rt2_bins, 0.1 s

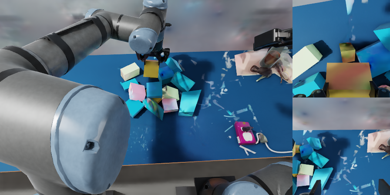R 372 -348 425, 48 -2 -87, -1 -100 2, 88. L 557 -57 123, -1 0 -100, -13 -99 0, 60. Camera 61 -3 774, 45 -3 -89, -5 -100 1

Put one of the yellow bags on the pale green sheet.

0 128 128 128 128 128 128 0 128 128 132 128 128 128 122
